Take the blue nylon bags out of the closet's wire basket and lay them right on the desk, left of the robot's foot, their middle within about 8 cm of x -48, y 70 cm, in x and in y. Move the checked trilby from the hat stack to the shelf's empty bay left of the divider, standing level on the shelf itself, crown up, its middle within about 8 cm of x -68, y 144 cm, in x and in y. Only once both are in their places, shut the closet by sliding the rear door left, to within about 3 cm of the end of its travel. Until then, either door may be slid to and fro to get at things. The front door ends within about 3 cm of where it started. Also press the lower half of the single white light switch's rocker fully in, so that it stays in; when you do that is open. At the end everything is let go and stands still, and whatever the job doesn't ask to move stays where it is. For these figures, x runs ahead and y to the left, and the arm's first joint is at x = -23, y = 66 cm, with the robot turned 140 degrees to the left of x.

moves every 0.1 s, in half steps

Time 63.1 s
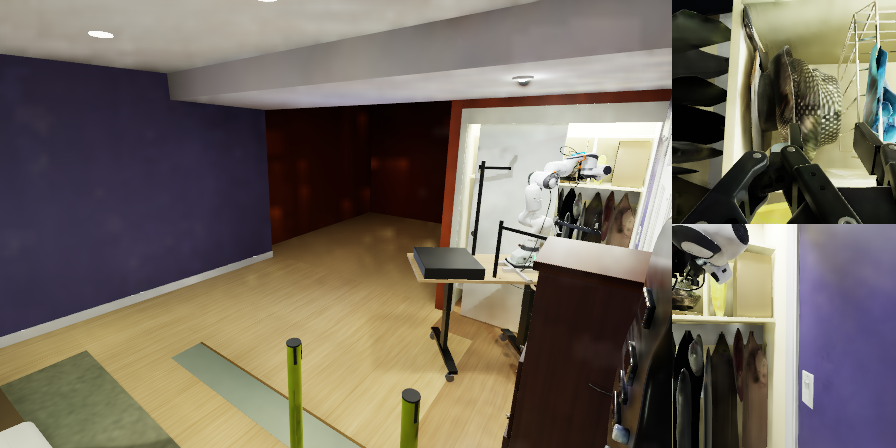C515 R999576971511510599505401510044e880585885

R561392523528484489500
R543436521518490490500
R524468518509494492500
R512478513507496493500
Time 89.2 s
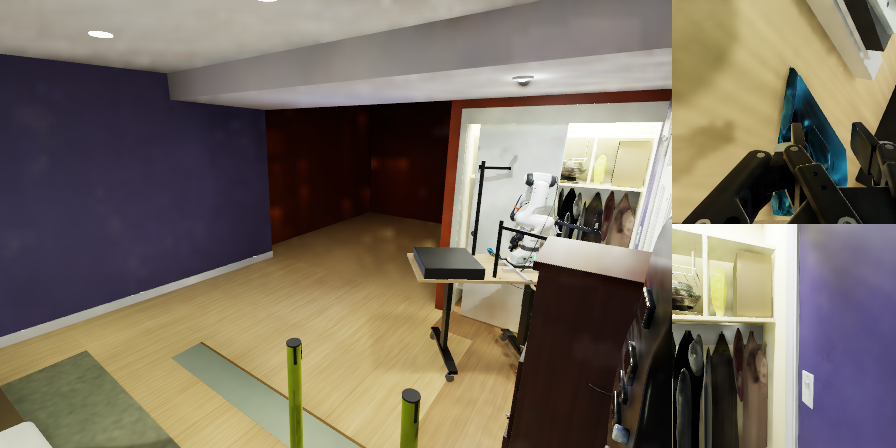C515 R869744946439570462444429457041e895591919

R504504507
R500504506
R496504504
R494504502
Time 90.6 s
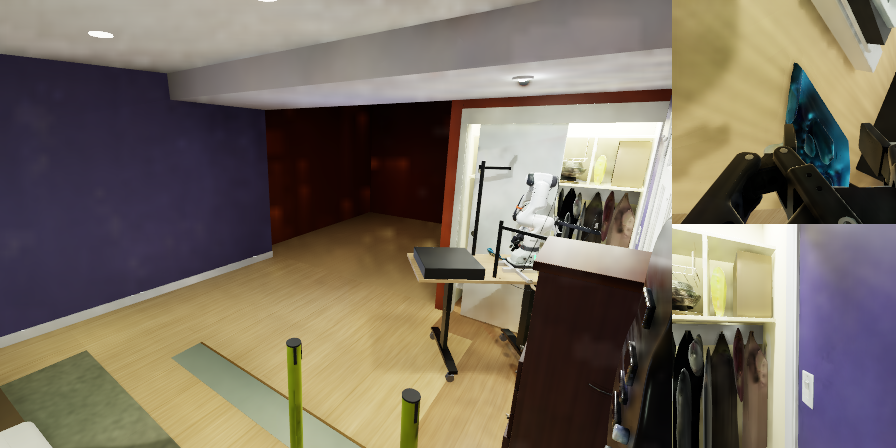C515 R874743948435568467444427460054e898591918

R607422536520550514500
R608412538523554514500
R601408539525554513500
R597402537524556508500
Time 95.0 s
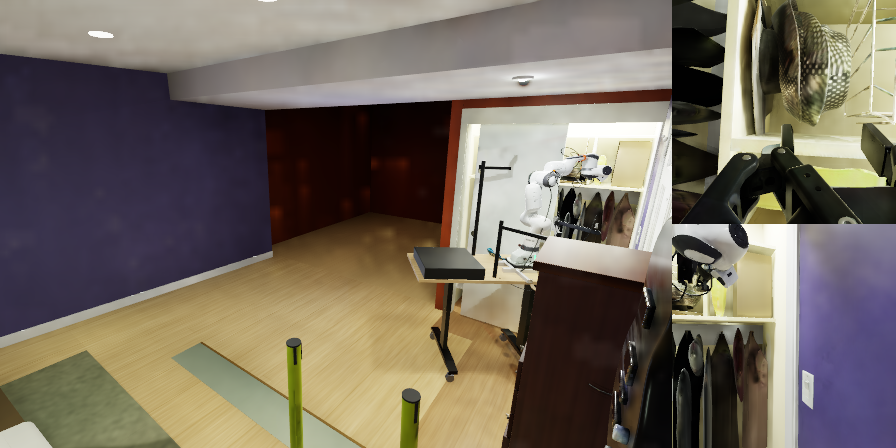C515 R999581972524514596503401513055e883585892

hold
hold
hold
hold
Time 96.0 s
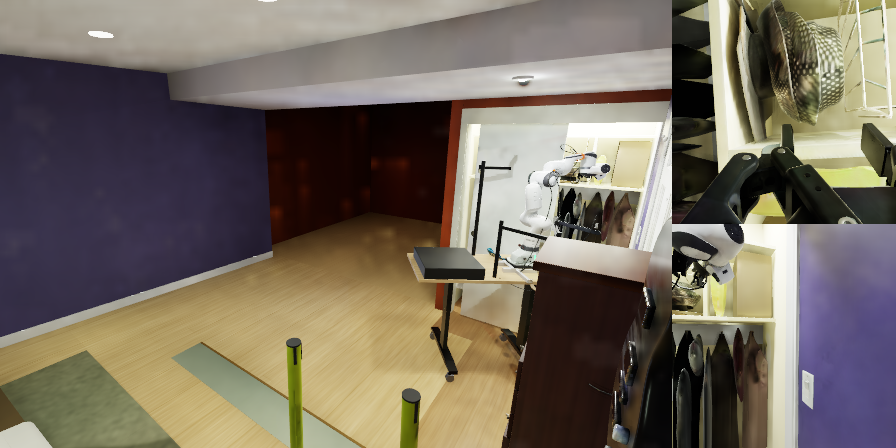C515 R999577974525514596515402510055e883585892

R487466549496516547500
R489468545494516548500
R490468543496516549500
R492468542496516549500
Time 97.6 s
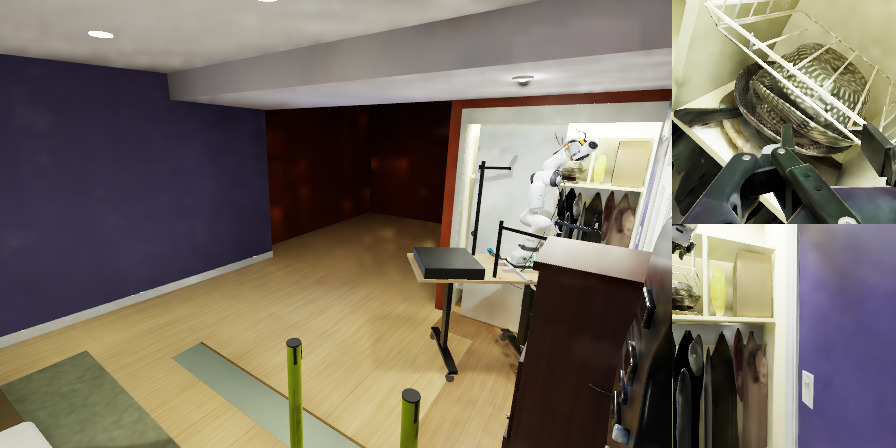C515 R999556999528536589588453492055e894586900

R502508496493500504500
R499510496491500502500
R500506494493500501500
R499504496
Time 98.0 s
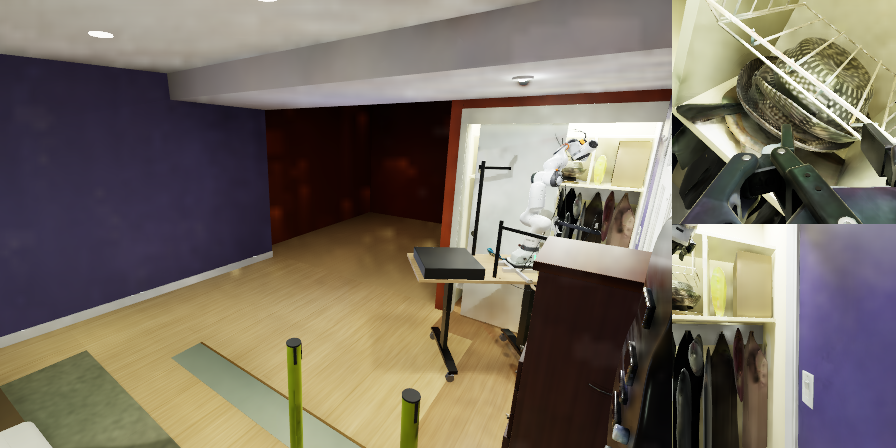C515 R999556999527539588588454493055e895586900

R500502497
hold
hold
hold
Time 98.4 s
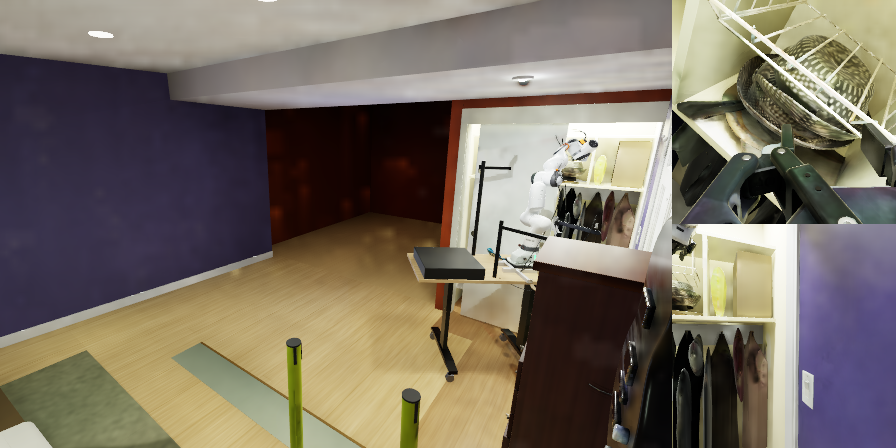C515 R999557999527540588588454494055e895586900

hold
R503514497497492487479
R506528495493484474479
R509540492492476464482
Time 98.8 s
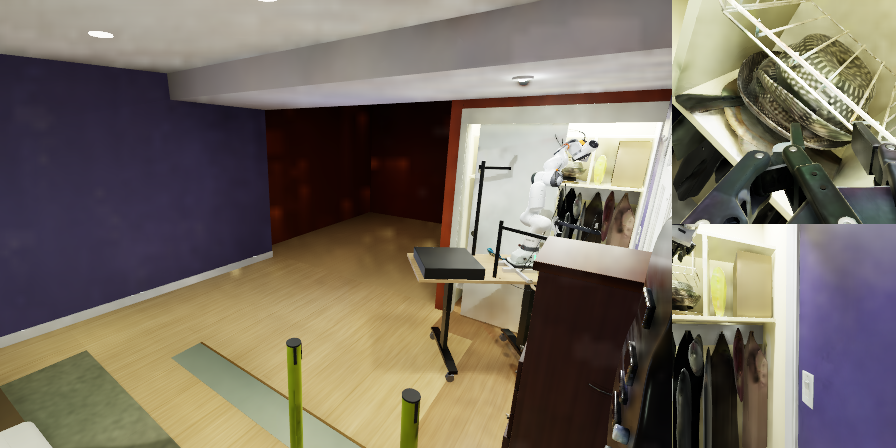C515 R999558999526540588585448498038e896586900

R509548489491472460492
R506550489493470458500
R505548488494470457500
R501546489494470457500
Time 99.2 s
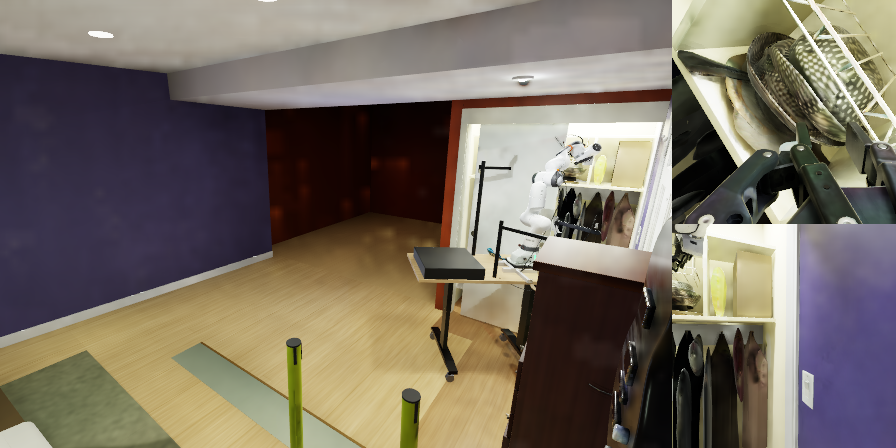C515 R999565999522541588572432514033e897587900

R501546489494470457500
R501546492493470456500
R503546495494470457500
R511550512494468457500
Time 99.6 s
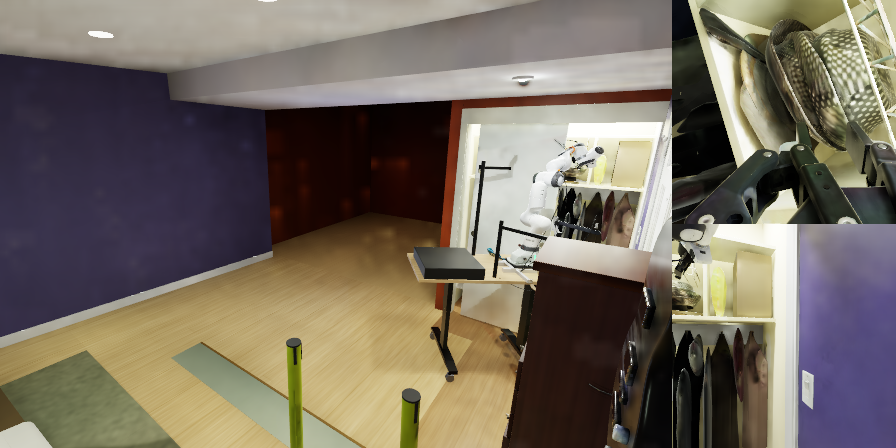C515 R999572998518543589553420528033e899587900

R517552528495468459500
R524552548498470462500
R527548564499472466500
R530538573499474469500
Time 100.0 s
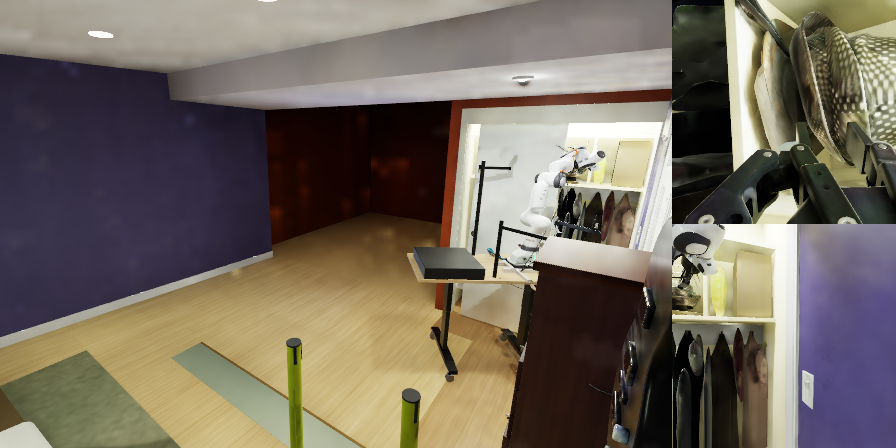C515 R999581999512545589535414538033e904589902

R531528568502478472500
R532520560502484475500
R526510544501490480500
R522506537501492483500
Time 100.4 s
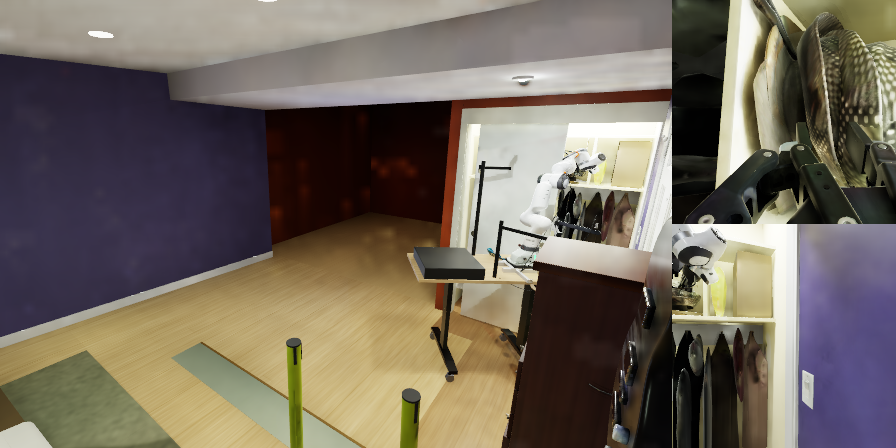C515 R999586999508544589524412541033e911591904

R519504534501494483500
R518504532500494484500
R517506531500494484500
R515506529500494484500
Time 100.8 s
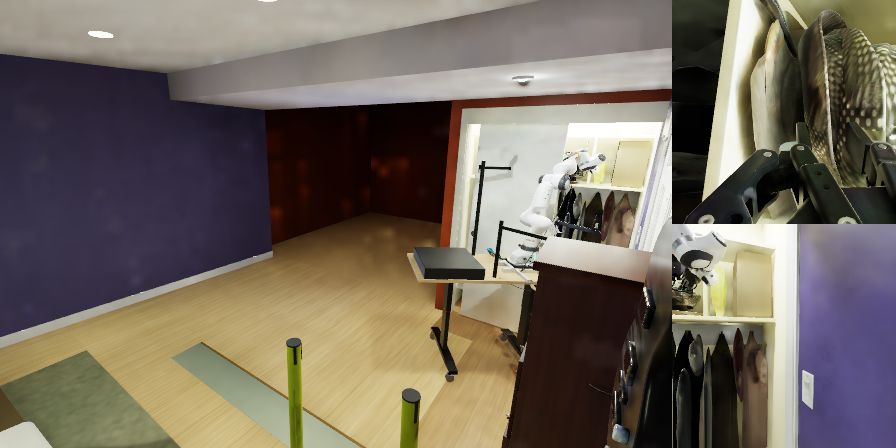C515 R999587999507544589519411542033e914593906

R515508529501494486500
R514508528499496487500
R513508526499496487500
R510504523501498489500
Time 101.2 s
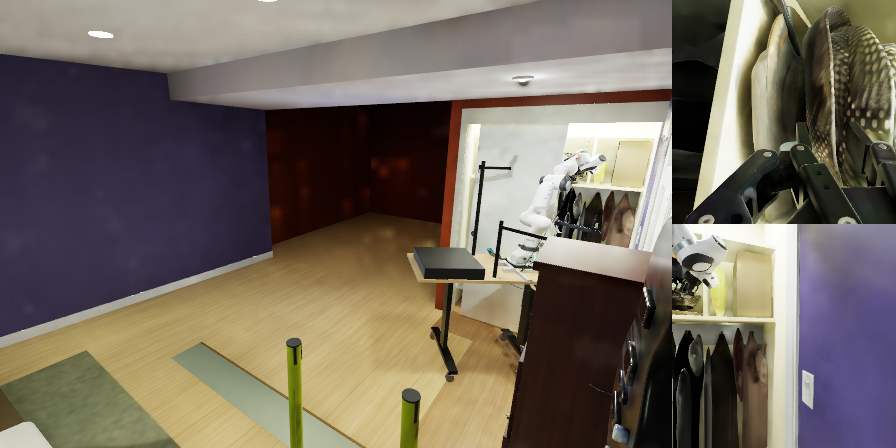C515 R999588999506545589515411543033e917594907

R507500520502498490500
R506498516501500492500
R505496514501500492500
R502496514501500492500
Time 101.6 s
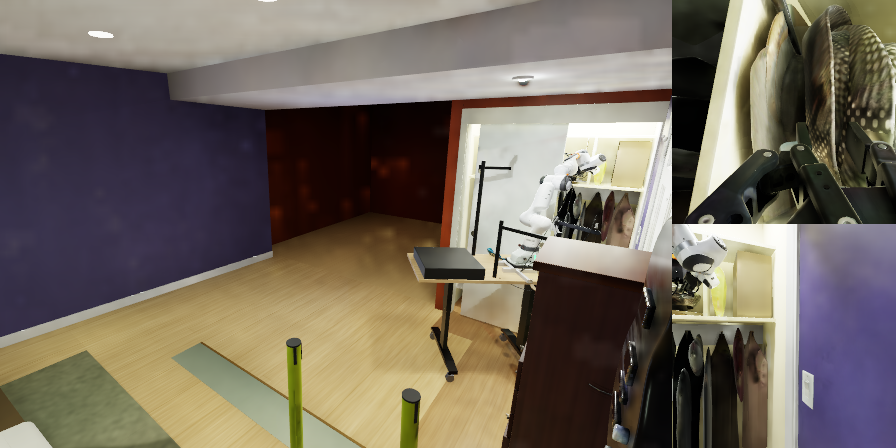C515 R999589999506544589514411543033e918594907

R502498514501500492500
R502500511500500494500
R502502506
R503502500
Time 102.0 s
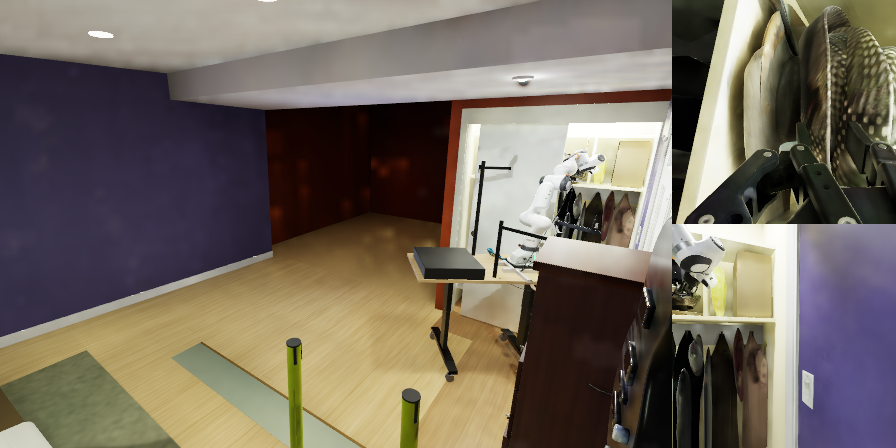C515 R999588999507544590512410543033e918595908

R503502497
R503500497
hold
hold
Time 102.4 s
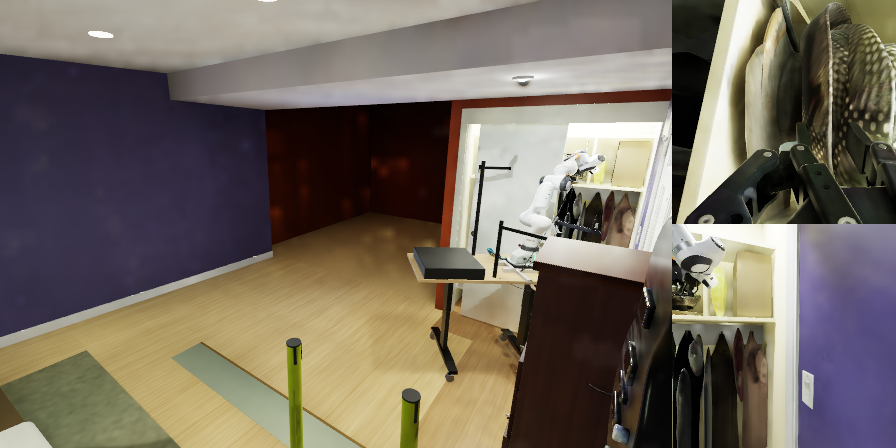C515 R999588999508544589511410543033e918595908

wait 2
R499506514
R501514528
R503512527
R504516531
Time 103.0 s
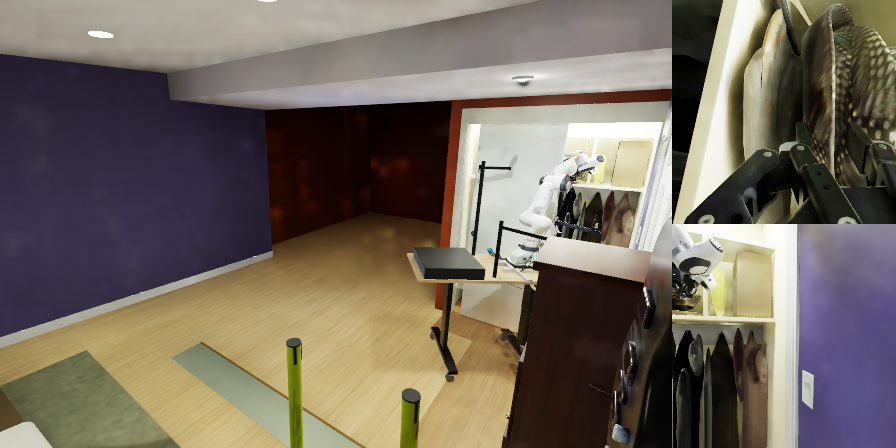C515 R999590999507544589511410543033e918595909

R505514530
R505512530
R503506521
R503504519
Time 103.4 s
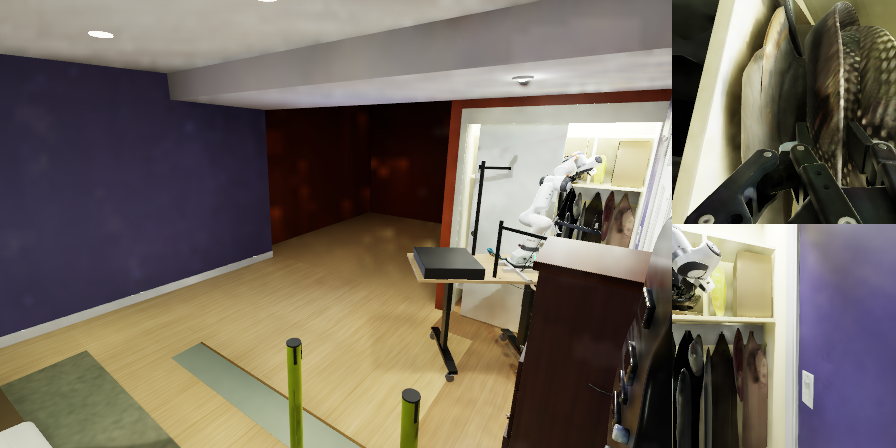C515 R999592999507544589511411543033e920596911

R503502516
R503504519
R502506520
R501508523
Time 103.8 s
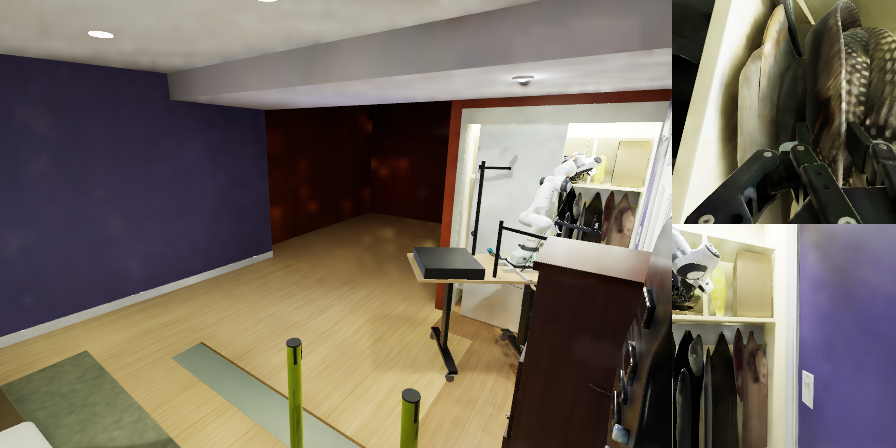C515 R999593999508544589510410543033e921597912

R502506520
R501502513
R501500507
R501498504
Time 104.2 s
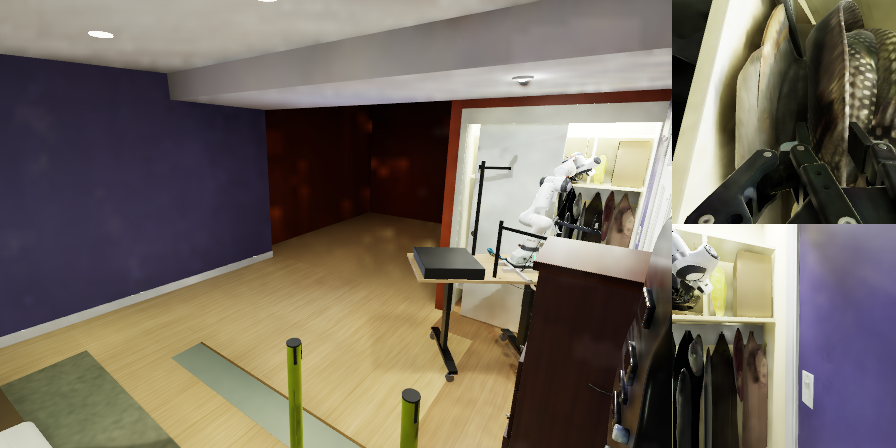C515 R999594999508544589510410543033e921598913

hold
hold
hold
R500500500501500501467
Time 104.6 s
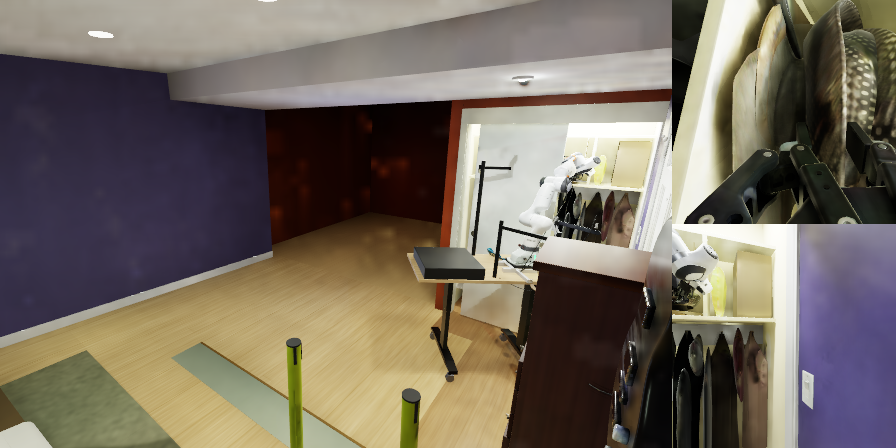C515 R999593999508544589511410543032e921598913

R501500499501500501467
R502500496500500500470
R502500496500500500480
R500498497500500500490
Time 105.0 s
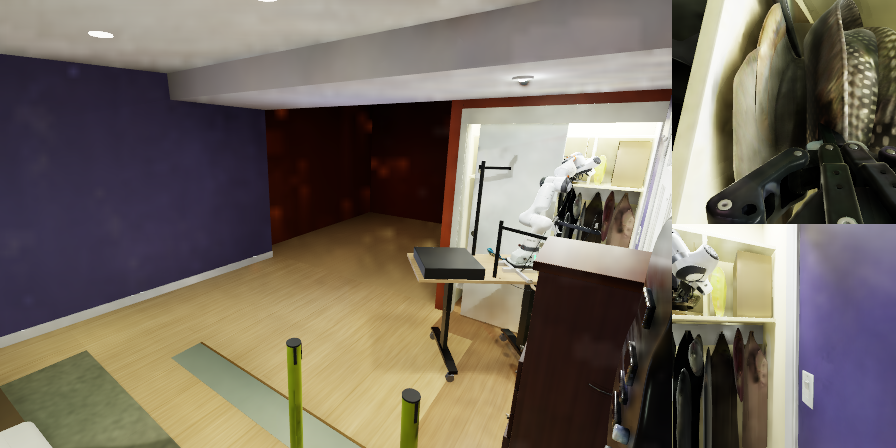C515 R999594999508544590512410543000e922598913

hold
hold
hold
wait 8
R499500499500500500540
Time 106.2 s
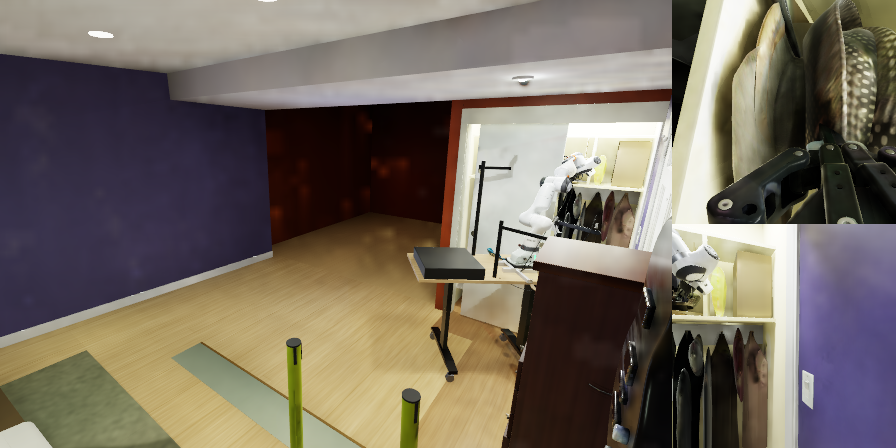C515 R999593999508544590512410543002e922598913

R499500499500500500540
R499500499500500500540
R499500499500500500537
R499500499500500500527
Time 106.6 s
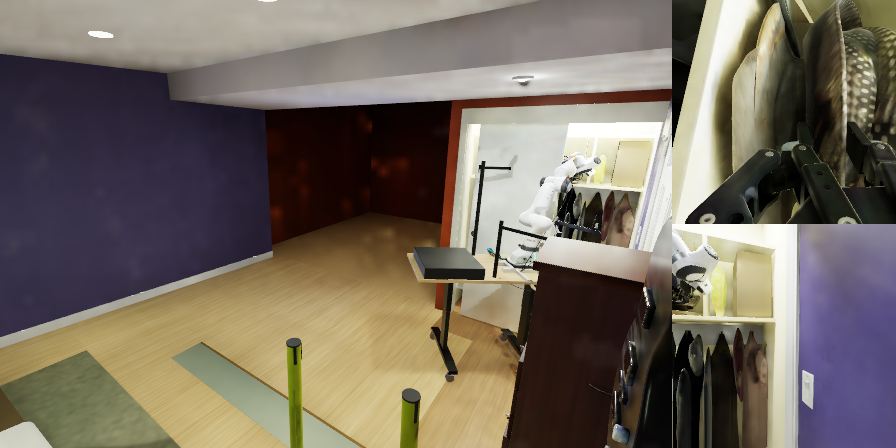C515 R999593999508544590512410543036e922598913

R499500499500500500518
R499502499500500500509
R499506499
R499506499
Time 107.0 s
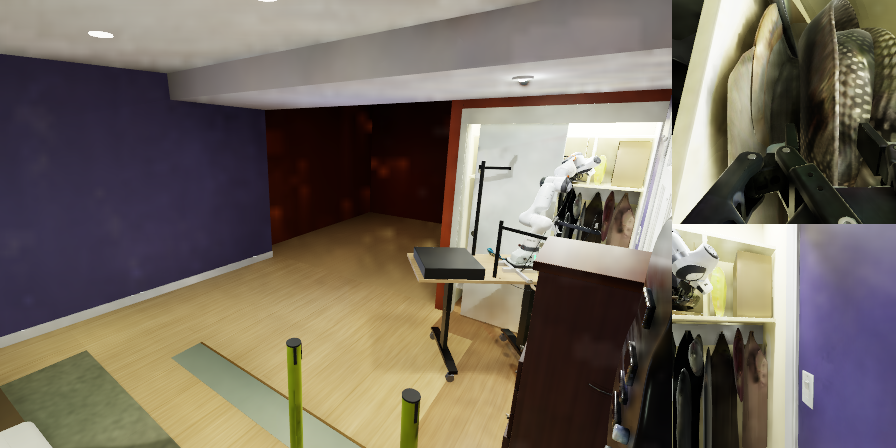C515 R999593999508544590511410543050e922598913

R499506499
R499506499
R499506499
R499504499
R499504499
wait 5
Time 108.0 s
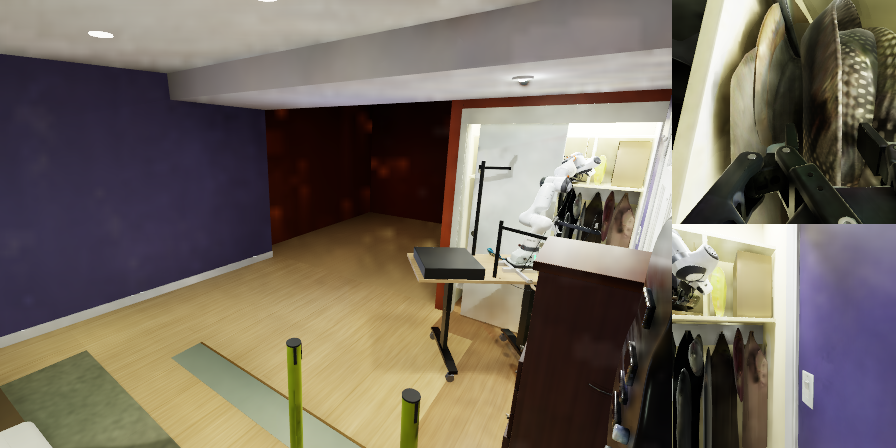C515 R999594999508544590512410543050e922598913

R500494494503502500500
R502486490505506503500
R507480493508508503500
R513474499511510503500
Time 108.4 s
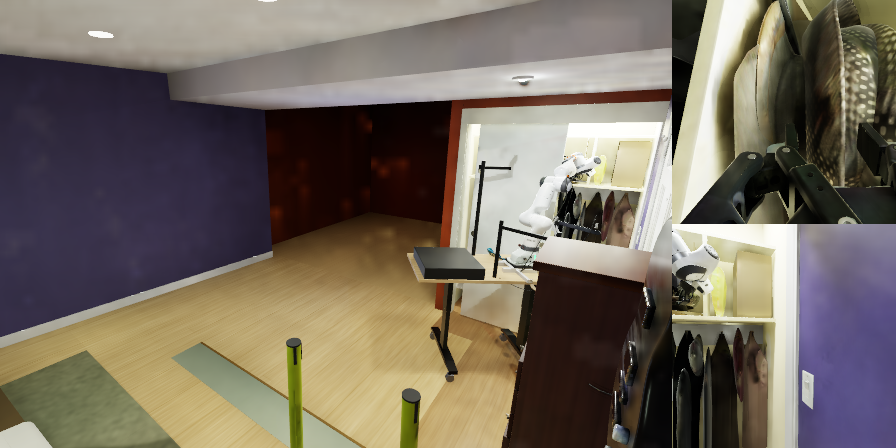C515 R999593999509543590513410542050e921597912

R516476509511510503500
R517480517510508505500
R516482521508506503500
R514482522508504503500
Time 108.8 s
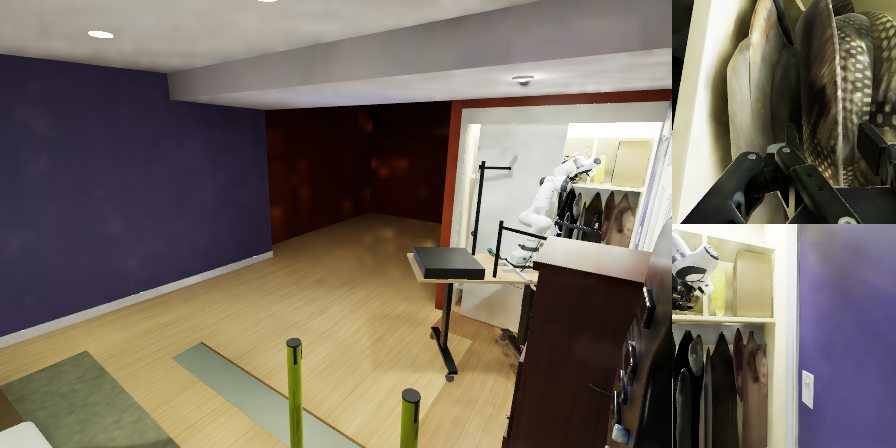C515 R999593999512542590516410540050e921597912

R517482525507502502500
R520482528507502502500
R525480531507502502500
R526478533507502499500
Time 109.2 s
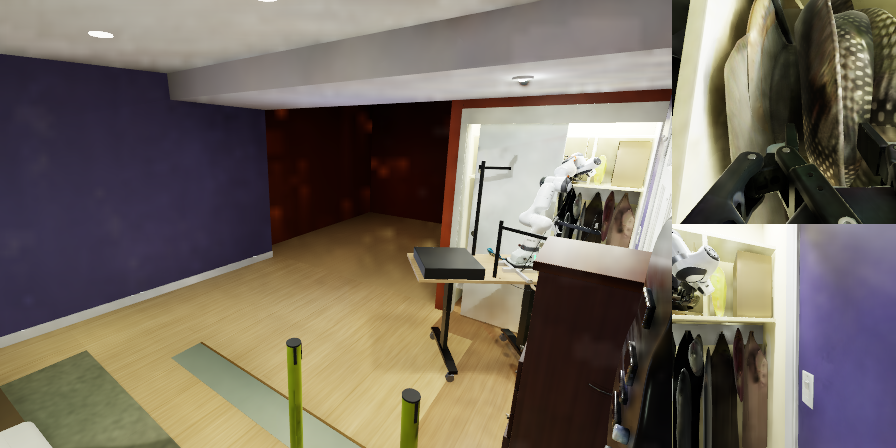C515 R999593999512541590517409539050e921598912

R524480530507502499500
R521480527
R517480525
R516480524
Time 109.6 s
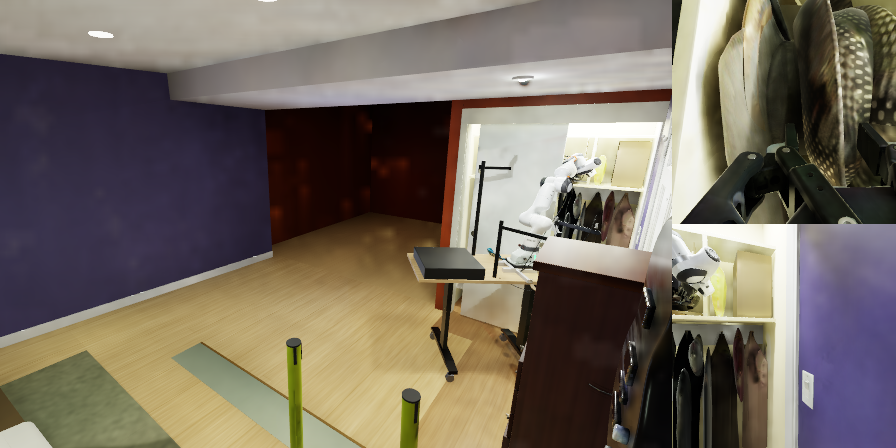C515 R999593999512540591517409538050e923599913

R514480522
R513480521
R511478512
R508478506
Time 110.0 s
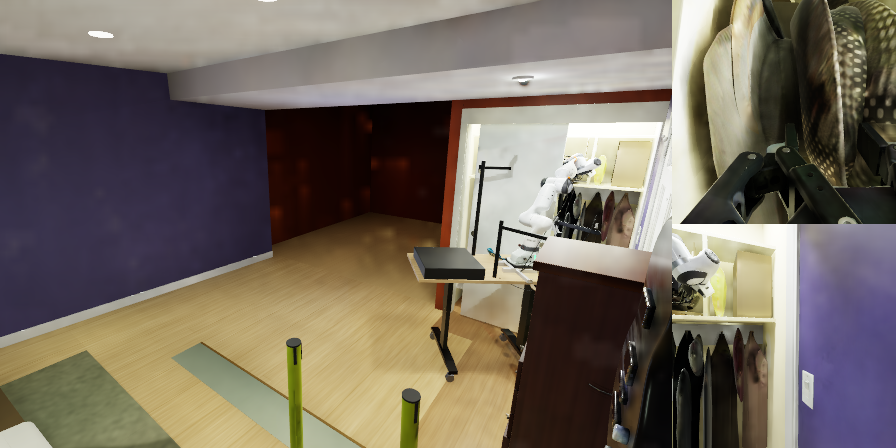C515 R999593999512539591518409537050e925601915

R504480502
R501484499
R499490496
R498496494
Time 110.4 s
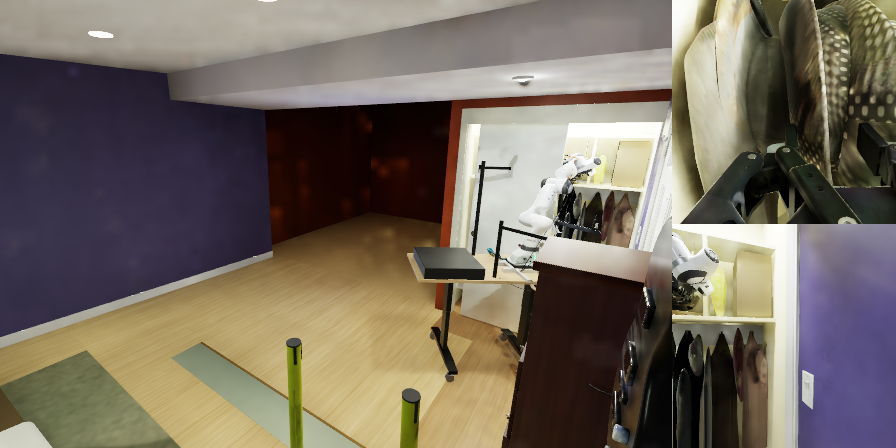C515 R999590999513538592517408536050e926601915

R498500494
R498504494
R498504494
R498502491501498499493
R496498490504496496493
